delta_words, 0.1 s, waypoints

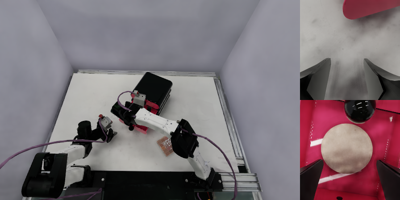R -42 826 427, 23 71 67, 96 -4 -29, 88. L -198 888 369, 65 42 64, 70 -1 -71, 57. Camera 938, 2 84 55, 100 -3 0

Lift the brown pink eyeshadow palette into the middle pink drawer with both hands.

R right 21 up 52 near 14 tipaway 1 cw 1 tipleft 1 open 1 L right 15 up 9 near 11 tipaway 0 open 1
